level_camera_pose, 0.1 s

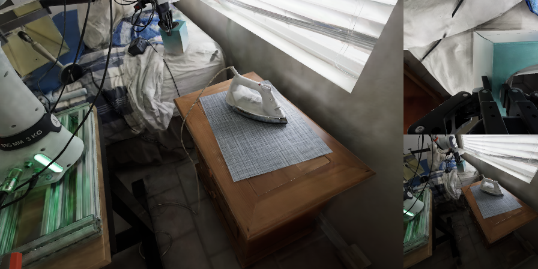R -221 404 1113, 4 99 16, 32 -16 93, 15. Camera 561, -9 73 67, 99 13 0
R445601528504599516532484593015

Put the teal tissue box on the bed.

R444600529503599515529485594016
